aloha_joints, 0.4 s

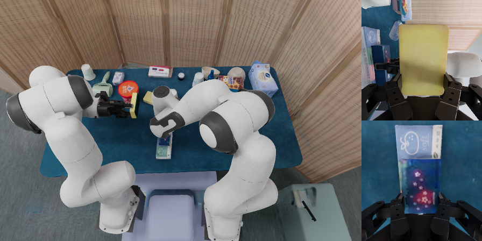R joints 15 15 24 -138 -13 152 2, 374 71 69, -1 0 -100, 6 -100 0, 47. L joints 26 20 9 -136 -62 77 25, 388 232 204, 6 -100 -1, 1 -1 100, 63. Camera -154 -42 1141, 48 3 -88, 8 -100 1
[0.449, 0.352, 0.152, -2.381, -1.091, 1.338, 0.436, 0.75, 0.267, 0.270, 0.425, -2.413, -0.227, 2.647, 0.027, 0.55]

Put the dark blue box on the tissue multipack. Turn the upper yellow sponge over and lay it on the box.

[0.465, 0.361, 0.141, -2.375, -1.093, 1.328, 0.453, 0.53, 0.267, 0.262, 0.426, -2.420, -0.227, 2.646, 0.029, 0.35]
